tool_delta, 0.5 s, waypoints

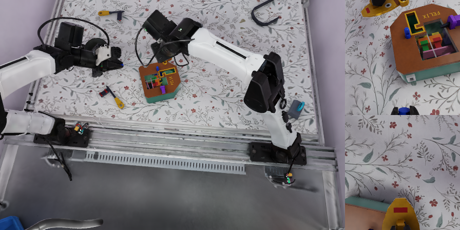R -27 720 479, -19 87 45, 88 -5 47, 7. L -190 736 429, 79 59 16, 7 18 -98, 10. Camera 854, 0 95 31, 100 -1 0

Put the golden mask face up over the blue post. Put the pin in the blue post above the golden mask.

R507473512507502499493 L505495501502503503490
